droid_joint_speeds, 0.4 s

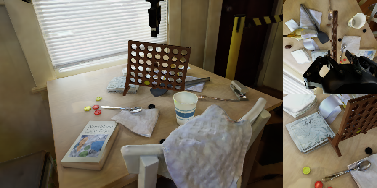R joints 12 23 4 -88 -2 112 -14, 660 175 305, 3 0 -100, -52 85 -1, 57. Camera 171 734 439, 64 -60 -48, -71 -70 -8

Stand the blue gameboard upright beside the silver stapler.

[-0.08, -0.06, 0.03, -0.40, 0.07, 0.53, -0.08, 0.41]
